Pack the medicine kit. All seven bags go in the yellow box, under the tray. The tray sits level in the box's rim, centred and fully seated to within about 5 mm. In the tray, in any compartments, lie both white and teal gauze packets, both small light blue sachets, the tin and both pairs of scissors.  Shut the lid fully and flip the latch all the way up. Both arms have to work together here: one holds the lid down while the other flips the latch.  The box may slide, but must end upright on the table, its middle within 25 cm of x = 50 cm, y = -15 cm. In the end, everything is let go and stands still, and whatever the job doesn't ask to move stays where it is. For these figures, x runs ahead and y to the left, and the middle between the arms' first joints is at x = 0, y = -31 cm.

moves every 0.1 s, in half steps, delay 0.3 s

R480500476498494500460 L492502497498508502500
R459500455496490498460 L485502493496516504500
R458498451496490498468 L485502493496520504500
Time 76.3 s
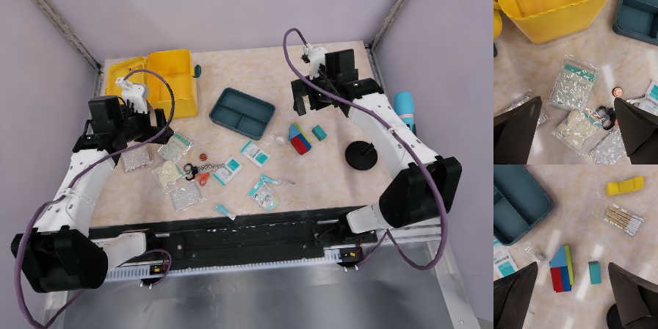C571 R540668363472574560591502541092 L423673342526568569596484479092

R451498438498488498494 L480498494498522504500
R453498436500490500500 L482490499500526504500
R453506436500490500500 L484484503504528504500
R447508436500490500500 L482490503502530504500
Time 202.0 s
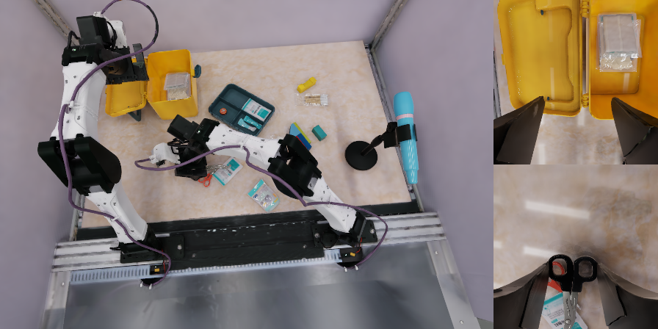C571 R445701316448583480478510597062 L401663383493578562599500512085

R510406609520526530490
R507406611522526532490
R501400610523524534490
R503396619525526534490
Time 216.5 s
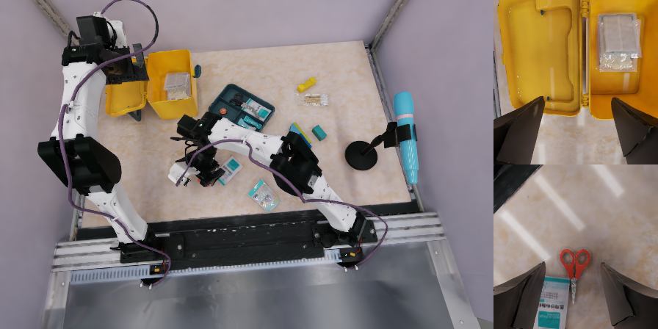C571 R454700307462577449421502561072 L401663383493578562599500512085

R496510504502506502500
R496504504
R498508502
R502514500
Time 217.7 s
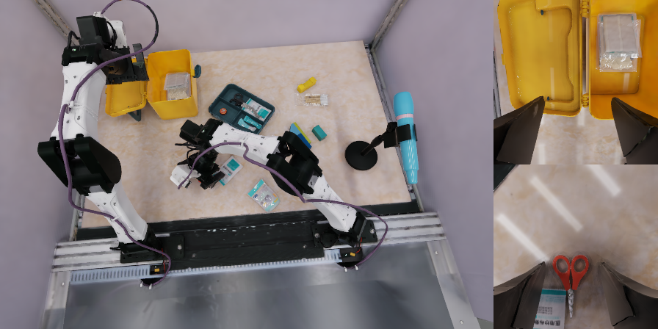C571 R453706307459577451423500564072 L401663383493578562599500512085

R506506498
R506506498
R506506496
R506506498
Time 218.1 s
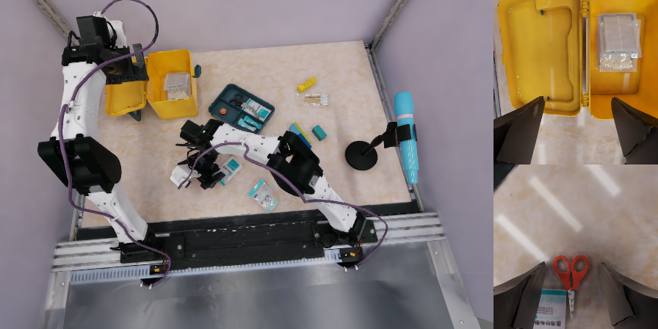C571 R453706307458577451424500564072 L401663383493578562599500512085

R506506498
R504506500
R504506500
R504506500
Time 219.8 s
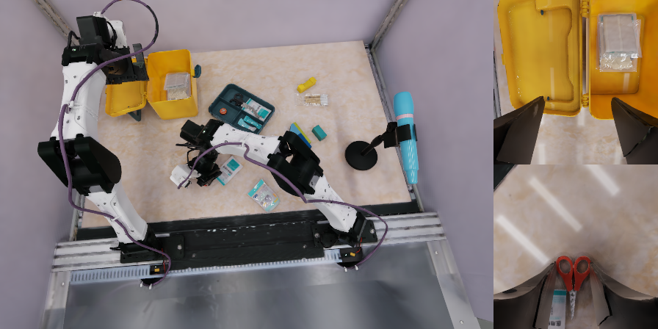C571 R453706307458577451424499565044 L401663383493578562599500512085

R504504498
R504504498
R504504498
R504504498
R504504498
R504504498
R504504498
R504504498
R504472498
R504438498
R503414518498510500490
R491394541499522508490
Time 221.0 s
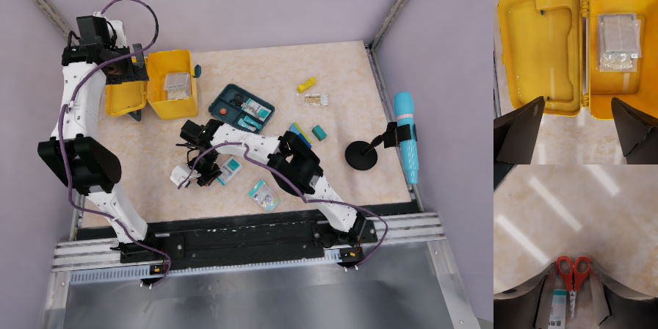C571 R453706307458577451424500565044 L401663383493578562599500512085

R484404571501536514490
R489418591501548516490
R487420609502556520490
R479416615506560525490
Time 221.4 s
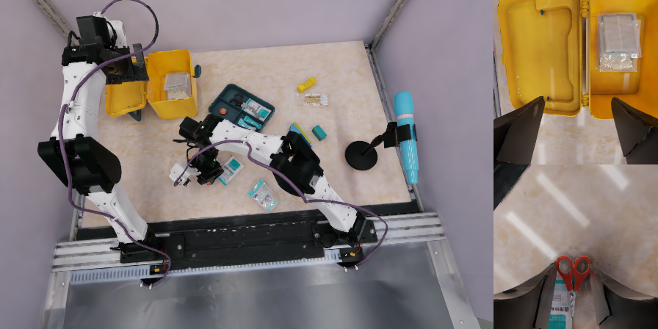C571 R456702308462579451426506567044 L401663383493578562599500512085

R473416612510560527490
R469418610512558529490
R469420612512558529490
R469418618514558529490
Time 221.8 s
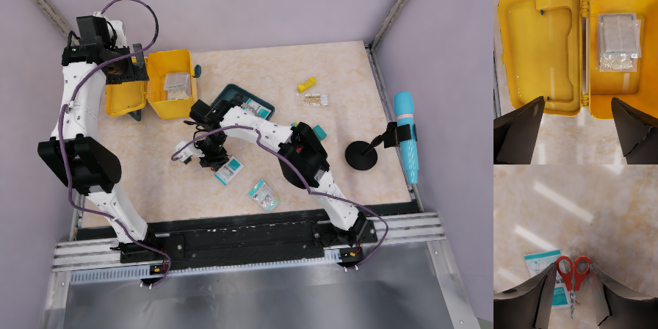C571 R460700321454580461447511584044 L401663383493578562599500512085

R470416624514560529490
R472412624516560529490
R470408626518560529490
R470406630520560530490
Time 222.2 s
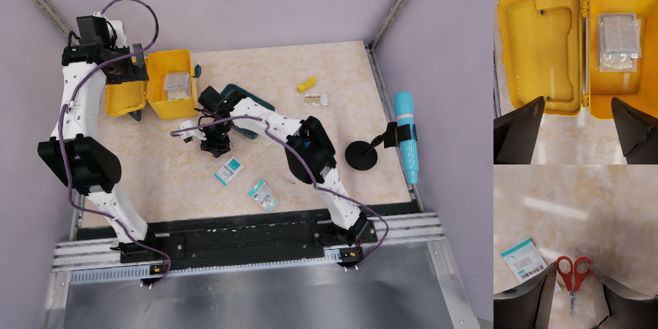C571 R462699334445580476472510595044 L401663383493578562599500512085

R470402632520560530490
R464406607522544530490
R465412610522544530490
R469426610520546526490
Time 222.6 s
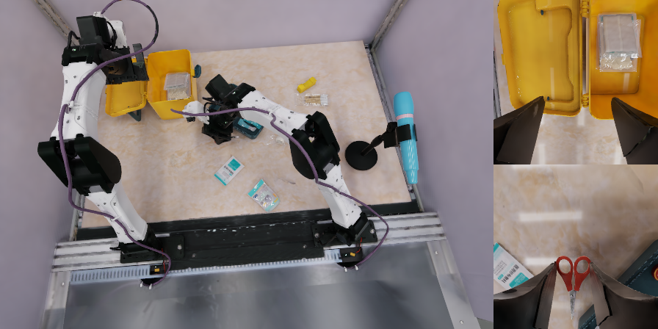C571 R464697347441581493500508600044 L401663383493578562599500512085

R472426624520552526490
R475428638520558526490
R481434635520558524490
R482440607518544523490
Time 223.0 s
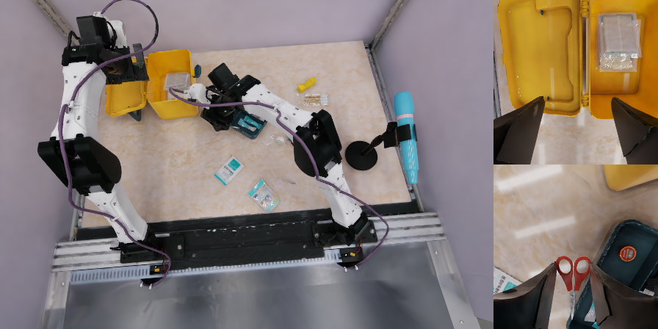C571 R464693358440579510521504598044 L401663383493578562599500512085

R479456587516536521490
R476466572515528519490
R472470572517524519490
R473464562517518519490
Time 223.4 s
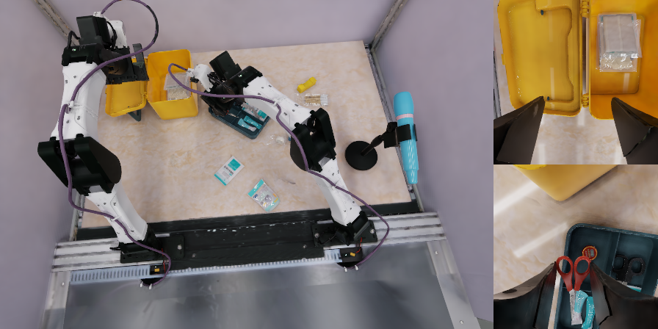C571 R466691372444578527544502590044 L401663383493578562599500512085

R476464552517512519490
R472456548518508521490
R468454546518504521490
R469460544518502521490
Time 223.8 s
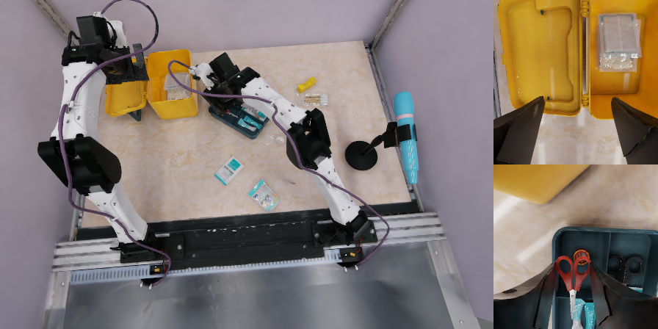C571 R466696376448580531553502585044 L401663383493578562599500512085

R471468542519502519490
R471470542519502519490
R471474540517502519490
R471470538517502519490
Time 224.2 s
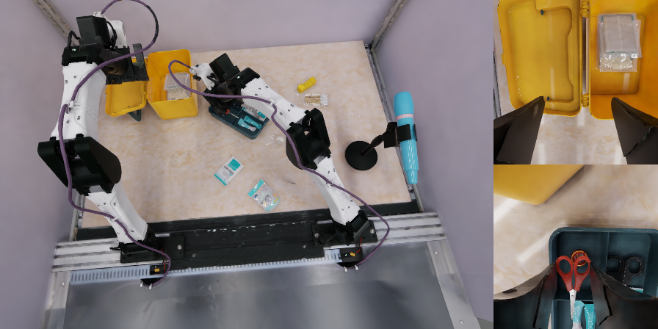C571 R466697376449580532554501584044 L401663383493578562599500512085

R471466538517502519490
R473464538517502519490
R473460538517502519490
R473460536517502519490
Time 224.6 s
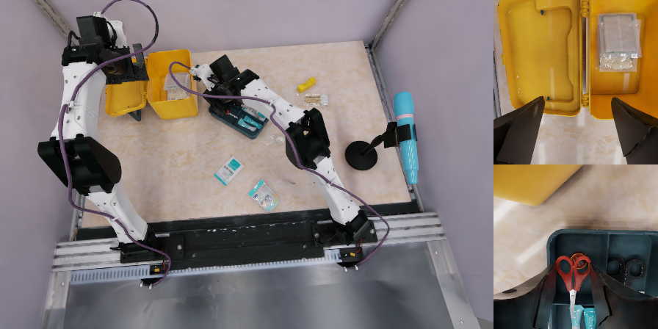C571 R466698377449579532555501584044 L401663383493578562599500512085

R473460536515502519490
R473462534515502519490
R478464528513500517490
R478468522511498513490
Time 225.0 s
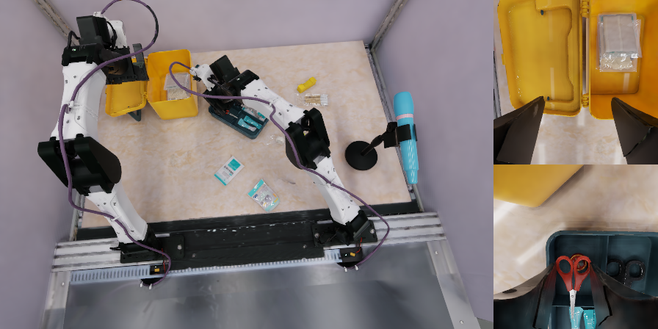C571 R466698378448579533555501584044 L401663383493578562599500512085

R481474513507498511490
R487480507506498506490
R490484503
R494488502
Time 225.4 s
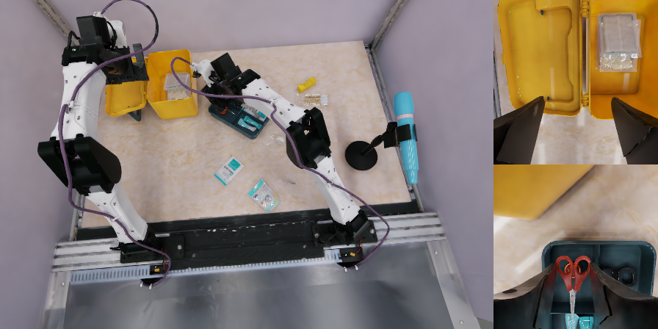C571 R464696381445574537556500583044 L401663383493578562599500512085

R496492500
R498494498
hold
hold
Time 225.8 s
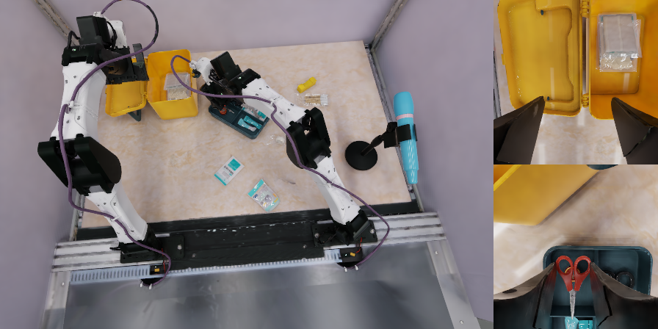C571 R463695382443572538556500583044 L401663383493578562599500512085

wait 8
R502506498
R502512498
R500516498
R498516500
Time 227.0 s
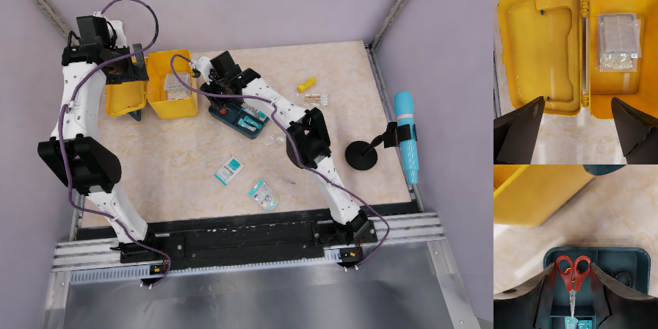C571 R463694382442572538556500583044 L401663383493578562599500512085

R496506504502500502514
R496496506504500502511
R495492508504500502511
R496492506
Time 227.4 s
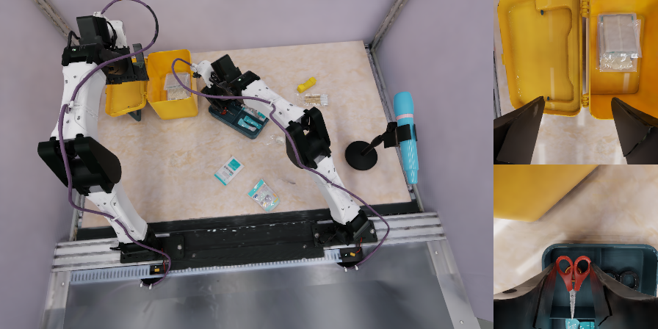C571 R464698381444574537556501583044 L401663383493578562599500512085

R498494506
R498492506
R496494504
R496494504
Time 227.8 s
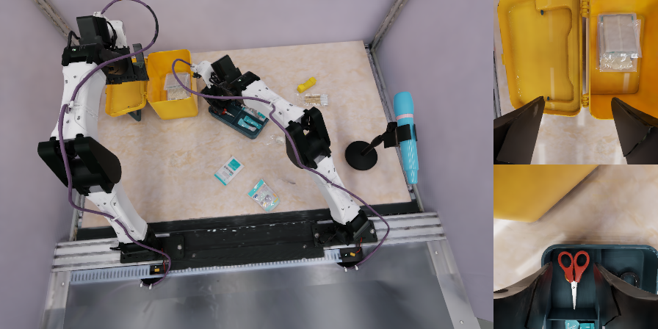C571 R463698381443574537556501583055 L401663383493578562599500512085

R498456496504496502500
R501418486504492502500
R505416458502476502500
R509416431502462502500
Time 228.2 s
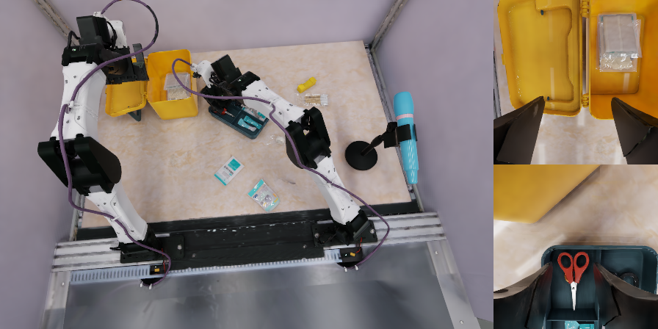C571 R463698381443573538556501583055 L401663383493578562599500512085

R513436407500450500500
R516464393498444498500
R513492389496440496500
R511510385494438494500
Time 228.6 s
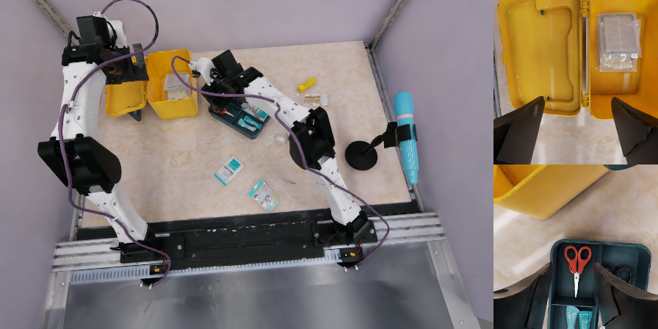C571 R464690377439572533548500588055 L401663383493578562599500512085

R507510380496436494500
R507502378496436496500
R508494376496436496500
R509488378496436498500
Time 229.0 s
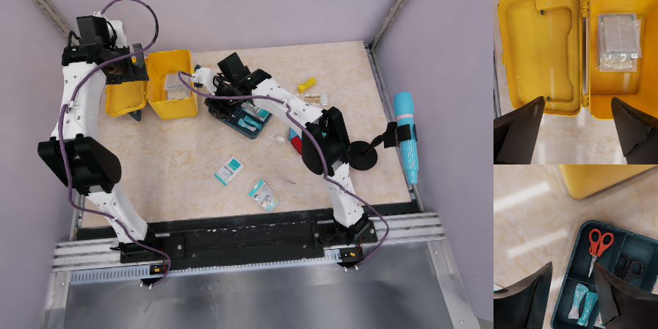C571 R467687365434573518526499597055 L401663383493578562599500512085

R514492377496436498500
R518500373494436496500
R522502371492436493500
R522502371492436493500
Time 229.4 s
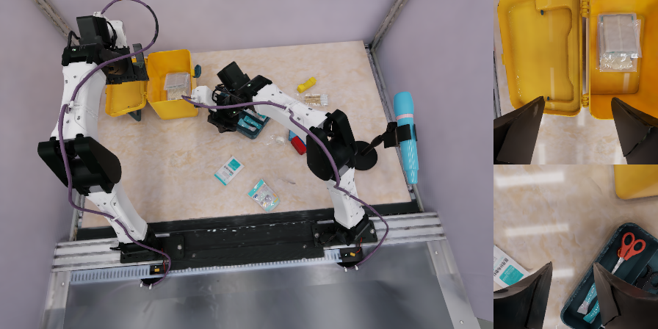C571 R468687352433574501498498600055 L401663383493578562599500512085

R524504369492436493500
R528504370492438493500
R524502398490454495500
R523510410490454495531
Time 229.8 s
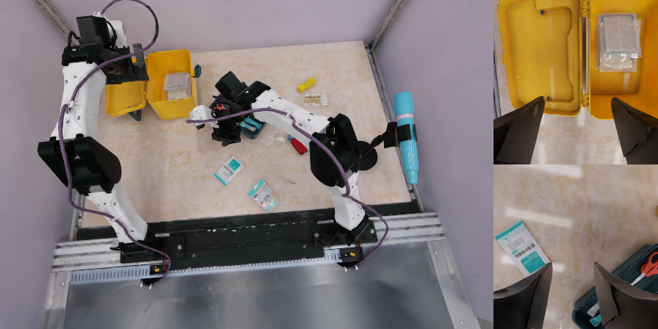C571 R469687338437576483471497596055 L401663383493578562599500512085

R522518419490456493531
R524524426489460493522
R521532431487464491500
R521540441487470491500
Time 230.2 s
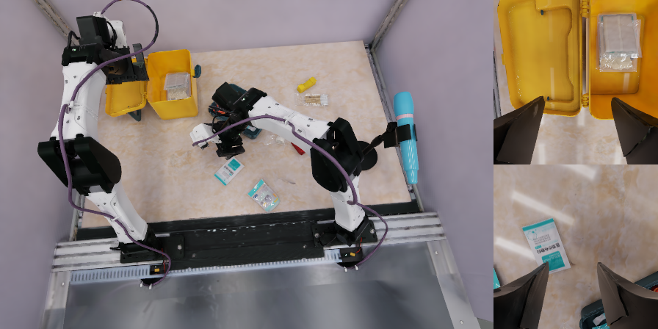C571 R471688328443577471450495587074 L401663383493578562599500512085

R520546447485474491500
R518550451483478489500
R518554449481480488500
R518554449481480486500
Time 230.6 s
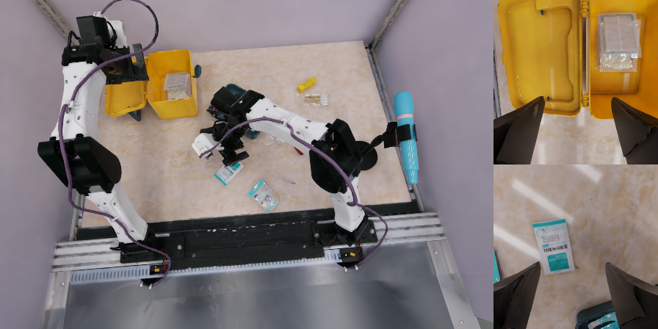C571 R471688324447578466439492578085 L401663383493578562599500512085

R518550451481482488500
R518548451481482488500
R518542453481486488500
R518534453481488488500
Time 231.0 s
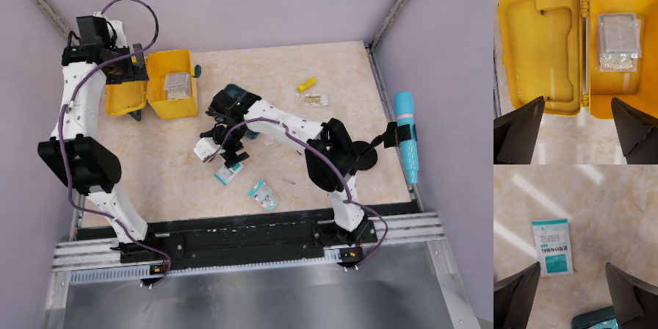C571 R471692323449578463433491574085 L401663383493578562599500512085

R518528455481492488500
R518528455481492488500
R518528455481494488500
R518526455479494488500
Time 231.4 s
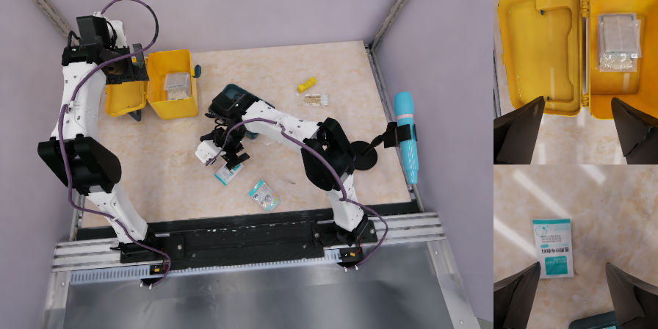C571 R471694323451578462430491571085 L401663383493578562599500512085

R517526459481496488500
R514520469485496489500
R511510483490498493500
R504498494
